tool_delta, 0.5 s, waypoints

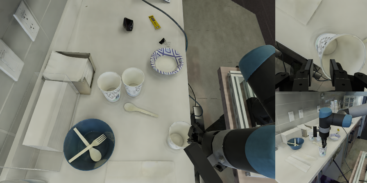R 172 538 96, -13 97 21, -53 -24 81, 25. Camera 685, 0 89 46, 100 0 0

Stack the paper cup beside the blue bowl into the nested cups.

R500502536500500500501
